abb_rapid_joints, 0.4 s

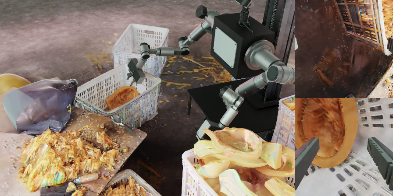R joints 116 -60 -94 -70 3 80 -17, 429 -630 217, 24 -46 -86, 14 -86 50, 49. L joints -107 -127 76 -140 33 110 -50, 394 404 418, 53 1 -85, 85 -2 53, 92. Camera 1018 1494 1583, -27 -78 -56, -95 32 0
T_ROB_R: MoveAbsJ [116.3,-60.2,-94.4,-70.2,3.0,79.5,-16.9], vmax, fine, tool0;
T_ROB_R: g_MoveTo 48.6;
T_ROB_L: MoveAbsJ [-107.4,-127.3,76.0,-140.0,33.1,109.5,-49.7], vmax, fine, tool0;
T_ROB_L: g_MoveTo 92.0;

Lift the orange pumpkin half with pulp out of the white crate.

T_ROB_R: MoveAbsJ [118.5,-60.3,-94.8,-59.5,2.2,71.4,-17.0], vmax, fine, tool0;
T_ROB_R: g_MoveTo 48.0;
